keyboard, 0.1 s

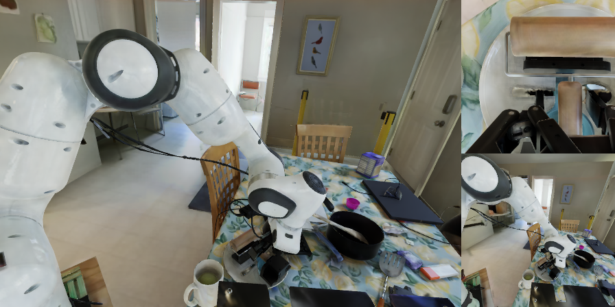R 124 589 528, -26 94 23, 74 5 67, 46. Camera 655, 2 41 91, 100 -6 0

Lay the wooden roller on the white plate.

-
